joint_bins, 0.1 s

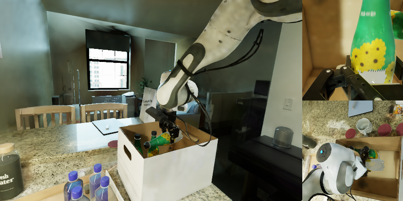R joints 31 15 -25 -128 1 147 97, 563 48 212, 9 -10 -99, 100 3 9, 65. Camera -7 479 549, 86 -48 -19, -48 -87 4

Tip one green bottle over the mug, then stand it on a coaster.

127 125 126 132 121 129 130 71
